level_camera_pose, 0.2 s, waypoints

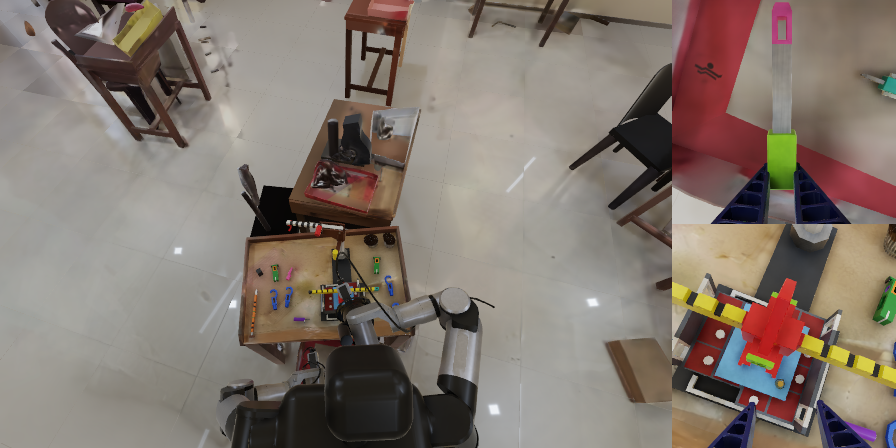R 35 1160 333, -12 81 58, 90 -15 40, 40. L -97 1492 97, -2 98 21, 98 -2 21, 17. Camera 1338, -2 87 50, 100 2 0
R509790333488581558590485540040 L476873274498598521598498521017

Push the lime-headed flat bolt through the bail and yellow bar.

R511791333484575564585478547040 L471868270500599517598497520000
